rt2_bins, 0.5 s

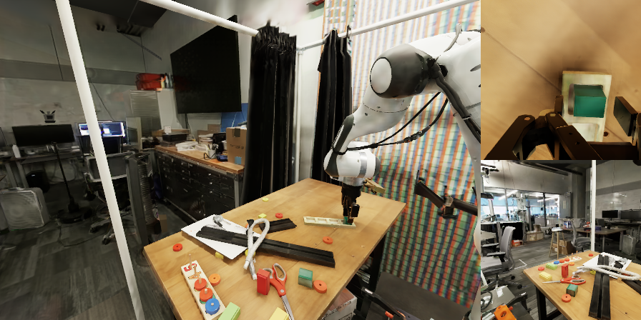R 392 -391 38, -1 0 -100, -62 79 1, 53. Camera 114 478 511, 73 -64 -24, -66 -75 -3

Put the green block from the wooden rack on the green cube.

0 128 129 128 128 128 128 94
